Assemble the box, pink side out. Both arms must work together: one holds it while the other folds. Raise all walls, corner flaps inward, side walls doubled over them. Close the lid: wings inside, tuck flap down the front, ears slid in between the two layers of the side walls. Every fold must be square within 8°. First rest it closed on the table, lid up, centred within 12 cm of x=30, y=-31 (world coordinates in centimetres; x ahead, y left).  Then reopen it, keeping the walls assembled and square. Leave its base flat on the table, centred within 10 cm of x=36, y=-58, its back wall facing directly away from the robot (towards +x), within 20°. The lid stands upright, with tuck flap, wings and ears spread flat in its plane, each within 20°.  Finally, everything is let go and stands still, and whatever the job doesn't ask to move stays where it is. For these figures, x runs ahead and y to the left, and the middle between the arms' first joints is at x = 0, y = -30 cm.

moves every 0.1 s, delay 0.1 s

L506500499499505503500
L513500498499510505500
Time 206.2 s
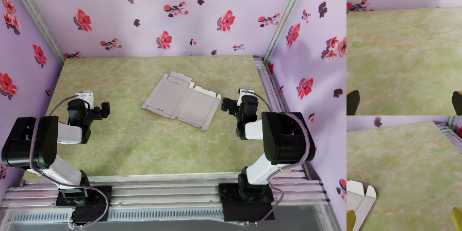C557 R571693396512543590599504485093 L409690393496541591600504502093

L527500496497522512490
L541499494497532517490
L553496492496542522487
L560493492497547525492
L562491493497550526488
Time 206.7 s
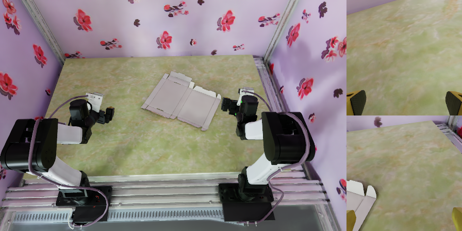C557 R571693396512543590599504485093 L421692390518549585592521468077

L562492491497552526492
L561496487496552527488
L560500483495552527492
L560504480493552527488
L558509477491551527492
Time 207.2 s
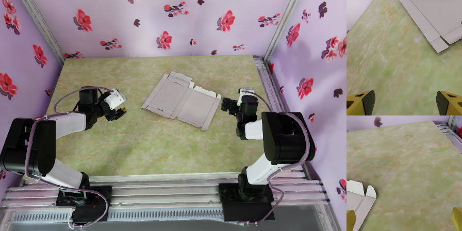C557 R571693396512543590599504485093 L442688390545560567553543427061

L554514474489550528488
L551515472488550528492
L545514471488547526490
L538513471489543524494
L523513472490532519495
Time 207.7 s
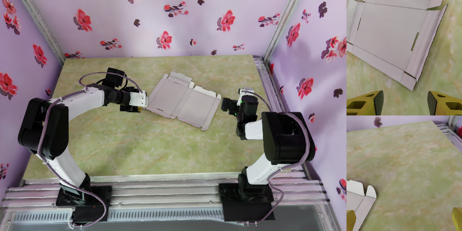C557 R571693396512543590599504485093 L465688388552579533487545412044

L510513476491522516500
L498512480492512511500
L494510486494507508500
L494508490495504506500
L495506493496502504500
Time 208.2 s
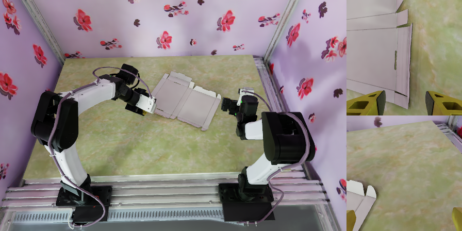C557 R571693396512543590599504485093 L471690383547586517461538416041

L496505495496502504500
L496504495496501503500
L497504496497501503500
L497503496497500502500
L499502498
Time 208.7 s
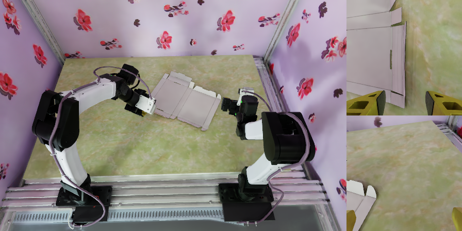C557 R571693396512543590599504485093 L470691382545588515459535416041

hold
hold
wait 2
L502501501
L504503502
L510509503501501499495
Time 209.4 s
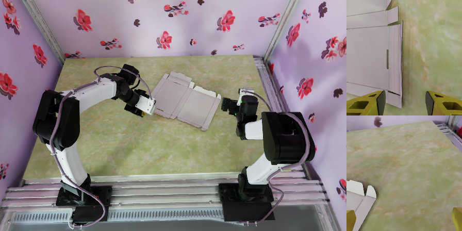C557 R571693396512543590599504485093 L470691382544589513459533415041

L515513505501501499495
L519520506502501499494
L522524510503500498500
L521524512504498498495
L518523512503498498500
